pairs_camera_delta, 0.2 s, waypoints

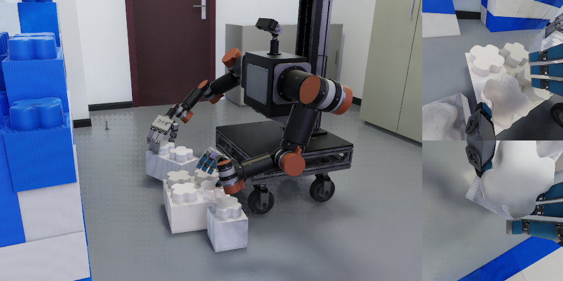R -297 33 2282, -20 81 55, 74 -24 63, 66, tips -99 -40 148, -130 -155 145, -99 -168 142, -36 -123 114. L 8 187 1809, -47 87 16, -50 -41 76, 116, tips -103 43 145, -141 181 139, -111 195 139, -79 207 138. Camera 1041, 0 -94 -34

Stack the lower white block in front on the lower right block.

R: position x=+2 y=+41 z=+13 rotation rx=-0.1 ry=+0.2 rz=-0.2 grip=-9 thumb thumb_x=-1 thumb_y=+0 thumb_z=+0 index index_x=-1 index_y=-1 index_z=+0 middle middle_x=-1 middle_y=-1 middle_z=+0 ring ring_x=+0 ring_y=+0 ring_z=+0 | L: position x=+0 y=+0 z=-1 rotation rx=+0.1 ry=+0.5 rz=-0.5 grip=+1 thumb thumb_x=+0 thumb_y=+0 thumb_z=+0
